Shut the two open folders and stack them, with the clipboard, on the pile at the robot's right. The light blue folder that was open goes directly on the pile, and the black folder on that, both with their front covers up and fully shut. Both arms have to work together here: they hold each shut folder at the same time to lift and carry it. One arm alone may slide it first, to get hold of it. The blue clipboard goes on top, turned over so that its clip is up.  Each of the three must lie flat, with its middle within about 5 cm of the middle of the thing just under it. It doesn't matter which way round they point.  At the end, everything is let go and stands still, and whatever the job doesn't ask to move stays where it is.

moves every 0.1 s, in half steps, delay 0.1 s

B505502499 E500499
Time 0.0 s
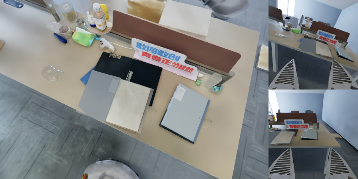C569 R525679159540533586590501457119e436642019 L403684209538538585591469473118e352640055 E500533

B510503500
B514505500
B518507500
B520508500
B520508500
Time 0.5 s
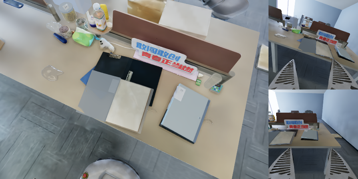C569 R525679161540533586590501457119e436642021 L403684212538538585591469473119e352640057 E500533

B521508500
B521508500
B521508500
B521509500
B521509500
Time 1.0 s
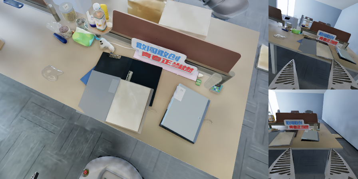C569 R526679167540533586590501457119e437642027 L404684218538538585591469473119e353640064 E500533

B520509500
B520509500
B520508500
B521508500
B521508500
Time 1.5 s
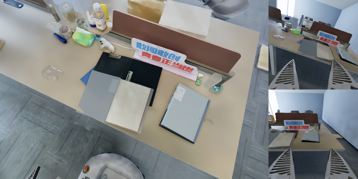C569 R527679173540533586590501457119e437642033 L404684224538538585591469473118e353640070 E500533

B521509500
B521509500
B521509500
B521509500
B521508500
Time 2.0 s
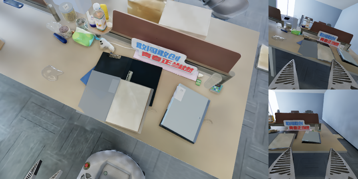C569 R527679180540533586590501457119e438642040 L405684231538538585591469473118e354640076 E500533

B521508500
B521508500
B521508500
B521509500
B520509500
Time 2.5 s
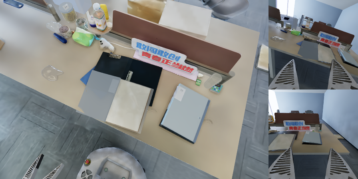C569 R528679186540533586590501457119e439642046 L406684237538538585591469473118e355640082 E500533

B520509500
B520509500
B521508500
B521508500
B521508500
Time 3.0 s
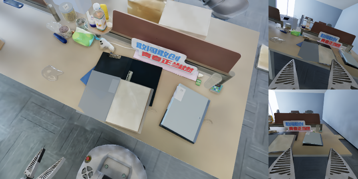C569 R528679192540533586590501457119e439642052 L406684243538538585591469473118e355640088 E500533

B521509500
B521509500
B521509500
B521509500
B521508500
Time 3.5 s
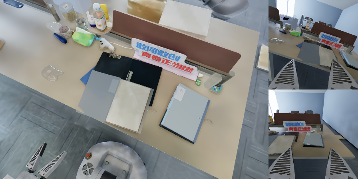C569 R529679198540533586590501457119e440642058 L407684249538538585591469473118e356640095 E500533

B520508500
B520508500
B520508500
B521509499
B521509500
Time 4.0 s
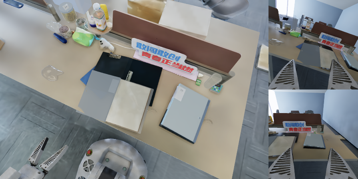C569 R530679204540533586590501457119e440642064 L407684255538538585591469473118e356640101 E500533

B521509500
B521509500
B521508500
B521508500
B521508500
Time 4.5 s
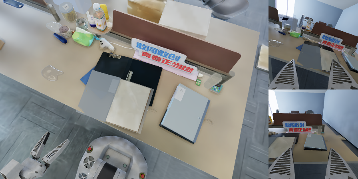C569 R530679211540533586590501457119e441642071 L408684262538538585591469473118e357640107 E500533

B521509500
B521509500
B521509500
B521509500
B520508500
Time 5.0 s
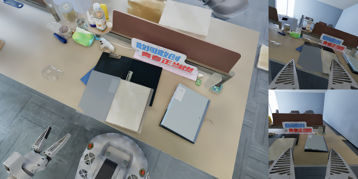C569 R531679216540533586590501457119e441642076 L408684267538538585591469473118e357640113 E500533

B520508500
B520508500
B521509500
B521509500
B521509500
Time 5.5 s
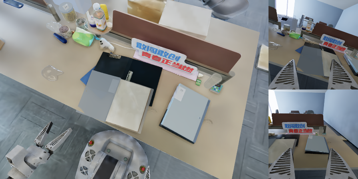C569 R531679223540533586590501457119e442642082 L409684273538538585591469473118e358640119 E500533

B521509500
B521508500
B521508500
B521508500
B521509500
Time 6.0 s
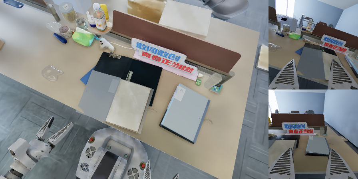C569 R532679229540533586590501457119e443642089 L410684280538538585591469473118e359640125 E500533

B521509500
B521509500
B520509500
B520508500
B520508500
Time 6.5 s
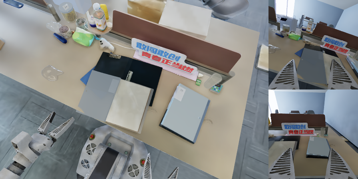C569 R532679235540533586590501457119e443642095 L410684286538538585591469473118e359640131 E500533

B521508500
B521508500
B516507500
B512506500
B507504500
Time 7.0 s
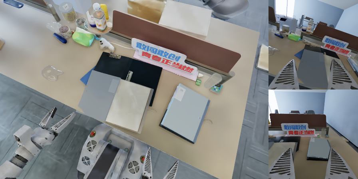C569 R533679242540533586590501457119e444642101 L411684292538538585591469473118e360640138 E500533

hold
hold
hold
hold
R498502510500500500460 L500508496498500496460
R495506518500498500460 L500518491498500490460
